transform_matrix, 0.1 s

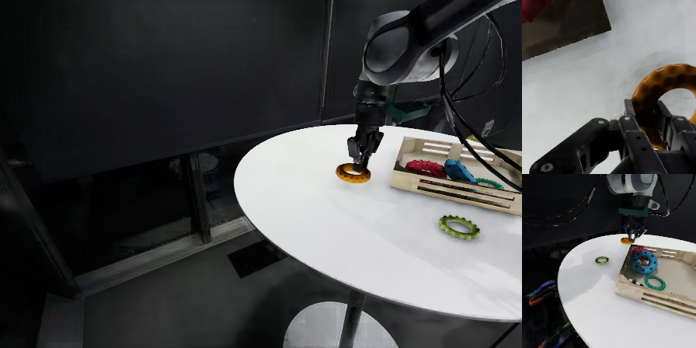R 679 30 49, -2 8 -100, -14 99 8, 25. Camera 284 561 360, 77 -43 -47, -51 -86 -4
matrix: -0.989 -0.143 -0.022 0.679 -0.144 0.987 0.075 0.030 0.011 0.077 -0.997 0.049; gripper: 0.025

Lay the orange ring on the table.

matrix: -0.991 -0.133 -0.016 0.686 -0.134 0.986 0.104 0.034 0.002 0.105 -0.994 0.033; gripper: 0.000
